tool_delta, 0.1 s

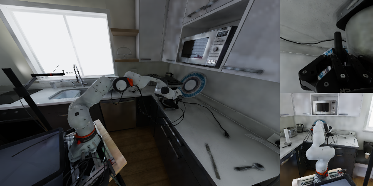R 428 471 760, 64 59 49, -63 5 77, 21. Camera 619, 0 45 89, 100 0 0

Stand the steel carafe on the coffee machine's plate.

R513505507498501498515
